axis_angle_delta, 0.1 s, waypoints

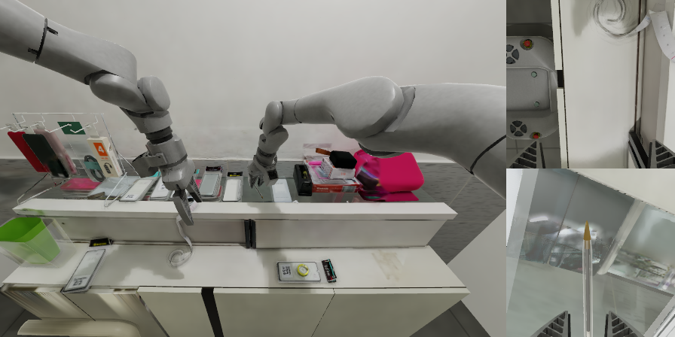R 721 13 21, 37 16 -91, -38 93 0, 28. L 461 203 124, 0 -16 -99, 100 -1 0, 84. Base. Camera 60 21 541, 84 0 -55, 1 -100 1

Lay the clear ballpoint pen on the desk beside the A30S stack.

right position: -0.2 -0.2 0.0; rotation: -0.19 -0.83 -0.53 0.4; gripper: 3.0
left position: 0.1 0.0 0.0; rotation: -0.11 0.07 0.99 0.4; gripper: 8.6
base: 0.0 0.0 0.0
